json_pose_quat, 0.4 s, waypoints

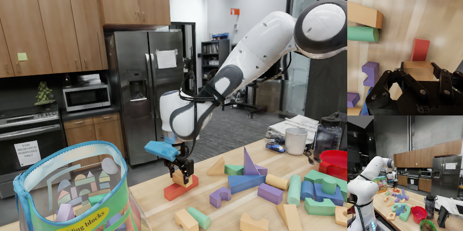R 620 237 63, -2 -1 -100, 98 18 -2, 70. Camera 32 635 531, 80 -53 -28, -57 -82 -7
{"arm": {"position": [0.620, 0.237, 0.063], "rotation": [0.005, -0.641, -0.767, 0.012], "gripper": 0.070}}

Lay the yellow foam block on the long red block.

{"arm": {"position": [0.623, 0.239, 0.062], "rotation": [0.000, -0.642, -0.767, 0.002], "gripper": 0.030}}
